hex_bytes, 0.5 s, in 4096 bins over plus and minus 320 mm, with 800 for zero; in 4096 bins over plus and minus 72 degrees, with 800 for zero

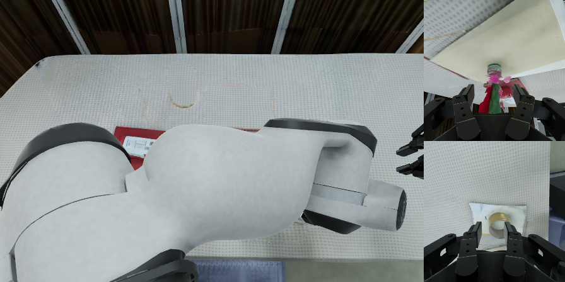R 413 599 231, -23 97 6, -24 0 -97, 33. L 108 723 234, -63 67 39, -53 0 -85, 56. Camera 835, 0 91 42, 100 0 0

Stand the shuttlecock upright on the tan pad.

8008008008008008009B87FD80080380080080055F
